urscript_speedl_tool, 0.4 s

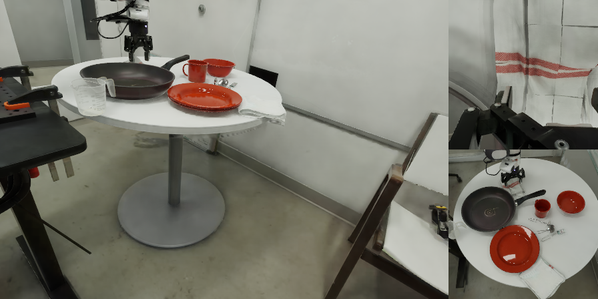R -336 260 1106, 1 100 -4, 42 3 91, 88. Camera 307, 6 51 86, 99 -13 0

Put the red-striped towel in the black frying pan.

speedl(in_tool([0.001, -0.005, 0.040, 0.00, 0.00, 0.00]), a=5)
rq_move(0)
